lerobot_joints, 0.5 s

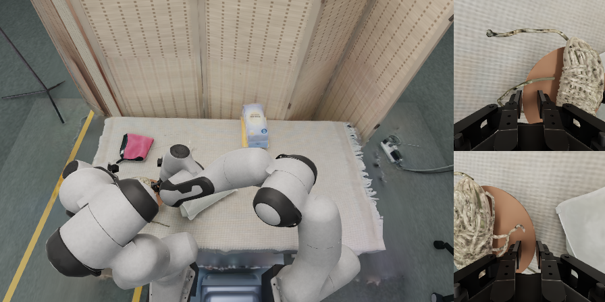R joints 32 30 29 -115 4 154 -9, 306 334 112, -12 32 -94, 25 -91 -34, 21. L joints 26 -8 21 -158 -21 141 3, 275 484 117, 12 -26 -96, 27 -92 29, 22. Camera -110 48 1203, 52 2 -86, 8 -100 3
{"right_j1.pos": 31.5, "right_j2.pos": 30.4, "right_j3.pos": 28.8, "right_j4.pos": -114.8, "right_j5.pos": 4.4, "right_j6.pos": 153.5, "right_j7.pos": -8.9, "right_grip.pos": 25, "left_j1.pos": 25.8, "left_j2.pos": -8.3, "left_j3.pos": 21.4, "left_j4.pos": -157.6, "left_j5.pos": -20.9, "left_j6.pos": 141.4, "left_j7.pos": 2.7, "left_grip.pos": 25}

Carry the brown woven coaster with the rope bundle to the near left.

{"right_j1.pos": 41.5, "right_j2.pos": 41.3, "right_j3.pos": 23.9, "right_j4.pos": -100.6, "right_j5.pos": -1.4, "right_j6.pos": 151.1, "right_j7.pos": -4.5, "right_grip.pos": 25, "left_j1.pos": 27.3, "left_j2.pos": 2.9, "left_j3.pos": 24.4, "left_j4.pos": -153.2, "left_j5.pos": -28.5, "left_j6.pos": 141.7, "left_j7.pos": 11.9, "left_grip.pos": 26}
